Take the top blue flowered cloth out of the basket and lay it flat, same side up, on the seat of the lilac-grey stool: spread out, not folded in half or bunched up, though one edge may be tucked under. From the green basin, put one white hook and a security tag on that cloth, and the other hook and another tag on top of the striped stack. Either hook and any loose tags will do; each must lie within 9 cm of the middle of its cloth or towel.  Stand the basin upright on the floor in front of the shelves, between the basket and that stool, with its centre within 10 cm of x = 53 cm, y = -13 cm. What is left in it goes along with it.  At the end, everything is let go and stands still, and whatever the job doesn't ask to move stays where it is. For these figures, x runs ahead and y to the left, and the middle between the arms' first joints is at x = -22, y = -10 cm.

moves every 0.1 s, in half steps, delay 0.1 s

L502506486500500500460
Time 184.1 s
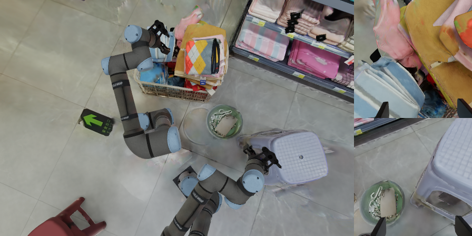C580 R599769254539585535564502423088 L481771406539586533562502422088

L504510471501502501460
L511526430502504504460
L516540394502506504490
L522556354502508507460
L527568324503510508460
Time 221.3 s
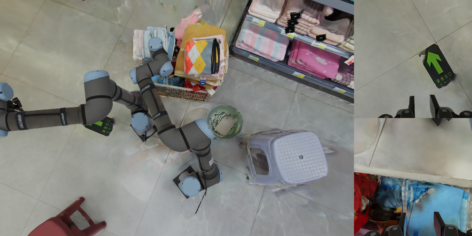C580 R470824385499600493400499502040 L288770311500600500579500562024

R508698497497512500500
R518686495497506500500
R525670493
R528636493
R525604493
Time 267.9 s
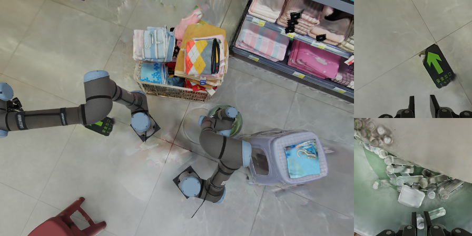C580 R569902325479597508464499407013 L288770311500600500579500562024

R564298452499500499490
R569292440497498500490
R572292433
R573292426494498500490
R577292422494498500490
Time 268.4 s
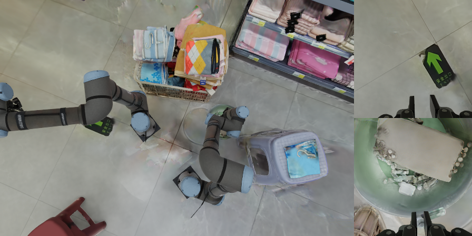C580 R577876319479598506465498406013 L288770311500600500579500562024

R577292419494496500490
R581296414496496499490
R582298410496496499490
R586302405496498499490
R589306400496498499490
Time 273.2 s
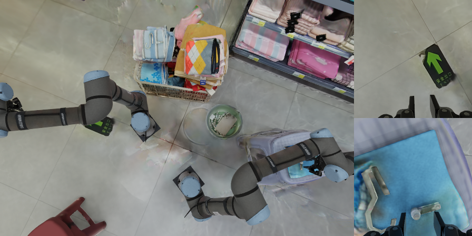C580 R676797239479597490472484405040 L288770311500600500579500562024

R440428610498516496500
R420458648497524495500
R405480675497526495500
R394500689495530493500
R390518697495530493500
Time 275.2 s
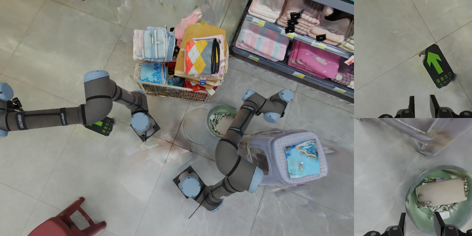C580 R632844323486599493423484438040 L288770311500600500579500562024

R438714570497526495500
R448708547498520496500
R456702525498512496500
R468664509499508499500
R477630501
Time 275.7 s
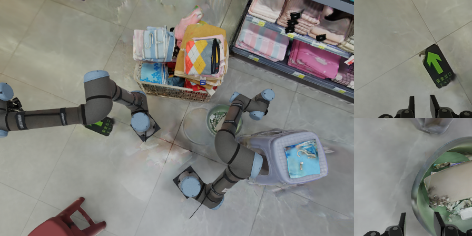C580 R622878334487599493415486449040 L288770311500600500579500562024

R486586498
R491552498
R493528499
R496514499
R497506500
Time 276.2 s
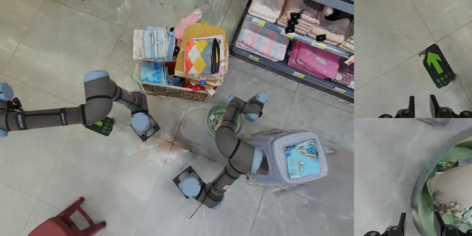C580 R620891334487599493415486450040 L288770311500600500579500562024

hold
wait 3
R500508500
R501518501
R500544503
R500566503
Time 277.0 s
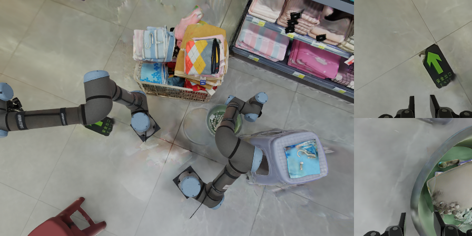C580 R620892334487599493415486450040 L288770311500600500579500562024

R497576500
R496582499
R494572498
R494562498
R496542499500500500461
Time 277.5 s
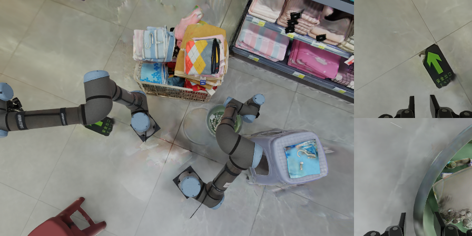C580 R620903334487599493415486450040 L288770311500600500579500562024

R499524499500500500461
R499510499500500500461
R500500500
R500496500500500500472
R500494500500500500481
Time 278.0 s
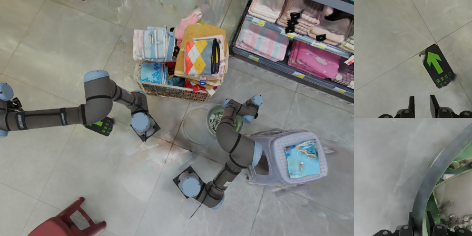C580 R619907334487599493415485450019 L288770311500600500579500562024

R500494500500500500481
R500494500500500500481
R500494500
R501494501
R501496501
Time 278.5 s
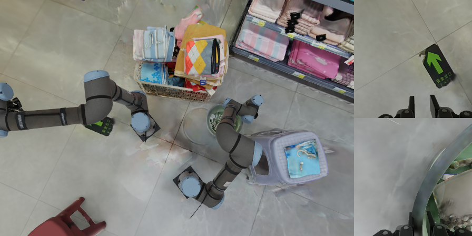C580 R619907334487599493415485450019 L288770311500600500579500562024

hold
hold
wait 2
R509496508
R517492517
R539488540500502500490
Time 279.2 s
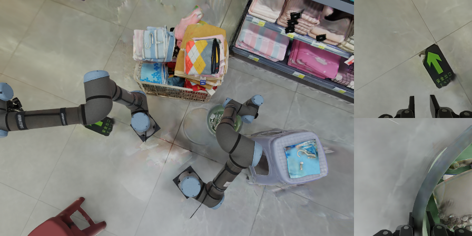C580 R619906334487599493415485450019 L288770311500600500579500562024

R562490557500506500490
R590494579500512500490
R611498598500518500490
R626500608500522500490
R635502616500526500490
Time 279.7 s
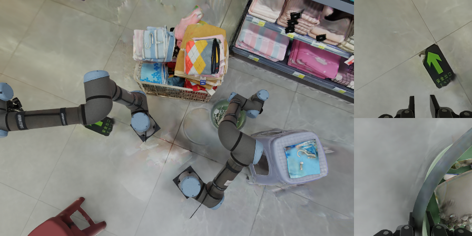C580 R629904344487599494413486453018 L288770311500600500579500562024

R639502617499526499490
R639504617499526499490
R627506604500522500490
R613508592500516500490
R591508569499512501490
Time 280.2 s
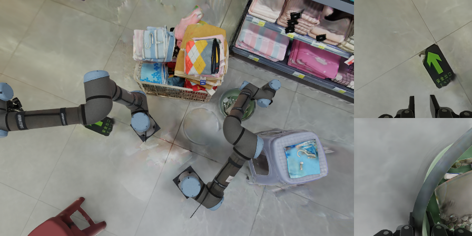C580 R650903362487599495407486465018 L288770311500600500579500562024

R573510554499506501490
R547508534499504501522
R529508518500502500522
R515508508500502500522
R507508501500500500522
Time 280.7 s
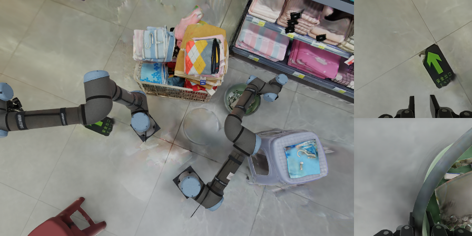C580 R660904370487599496406486468018 L288770311500600500579500562024

R504508498499500501517
R503508497
R501506496
R500504497
hold
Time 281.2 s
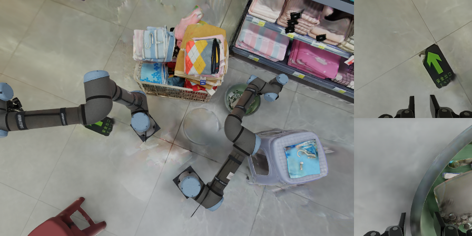C580 R661904371486599496406486468040 L288770311500600500579500562024

hold
hold
hold
hold
hold
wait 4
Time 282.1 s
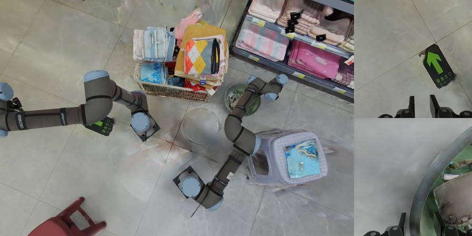C580 R660905370486599495406485468040 L288770311500600500579500562024

hold
hold
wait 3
R501488501
R504474501
R504438496
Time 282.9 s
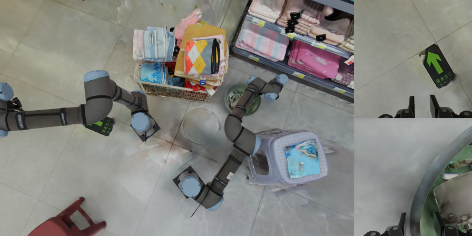C580 R661904370486599495406485468040 L288770311500600500579500562024

R504406490
R488374463
R473354434
R461352412
R453354402
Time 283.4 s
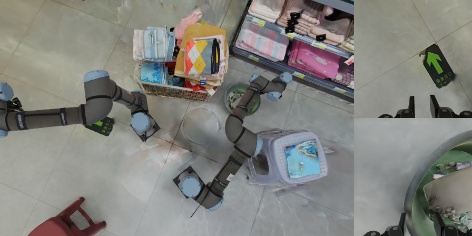C580 R659890367486599495406485468040 L288770311500600500579500562024

R458382412
R466408427
R477440450
R487466470
R493482483
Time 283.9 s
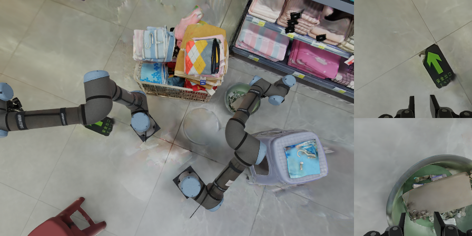C580 R654873356486599495406485468040 L288770311500600500579500562024

R498492490
R500498494
hold
hold
R503504503
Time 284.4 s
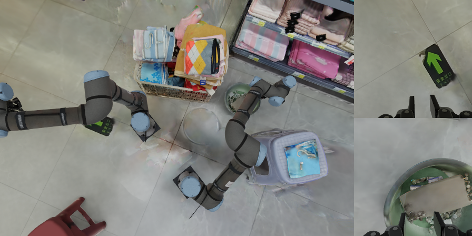C580 R653871354486599495406485468040 L288770311500600500579500562024

R503504503
R502504504
R500504503
hold
hold
hold
